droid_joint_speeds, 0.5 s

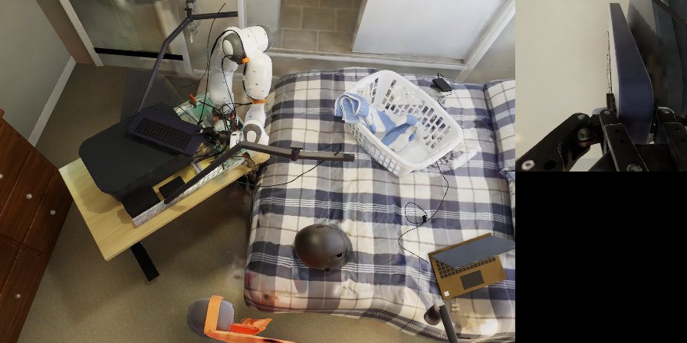R joints -36 17 -53 -161 -43 91 75, 108 -218 230, -69 -72 3, -2 -2 -100, 26. Camera 1051 -536 1642, -38 27 -88, 58 81 0

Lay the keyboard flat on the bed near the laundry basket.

[0.03, 0.10, 0.08, 0.21, 0.10, -0.07, -0.13, 1.00]
